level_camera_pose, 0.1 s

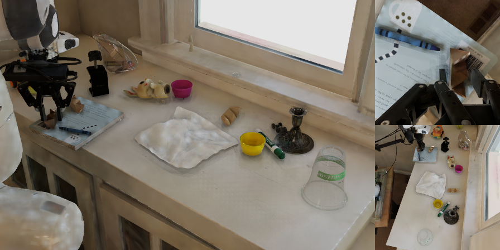R -336 664 1079, 0 100 0, -100 0 -1, 38. Camera 696, 0 54 84, 100 0 0
R416666520500600500400500499038

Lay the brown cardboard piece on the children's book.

R416660520500600500400500499039
